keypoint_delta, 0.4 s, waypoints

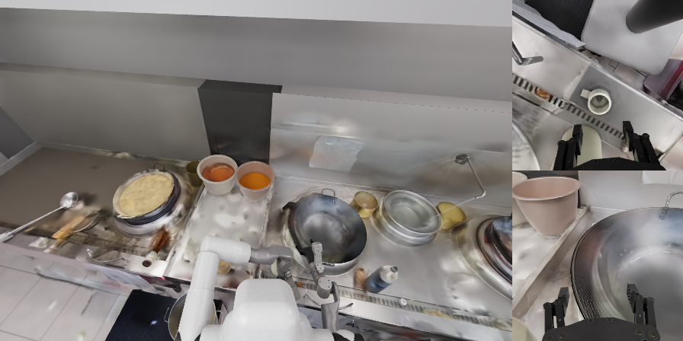R 268 1082 513, -13 26 96, 99 -1 14, 72. L 141 1184 333, 8 99 -14, -91 1 -41, 51. Camera 1324, 0 71 70, 100 0 0

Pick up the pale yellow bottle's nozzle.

L506507501502499497494501492
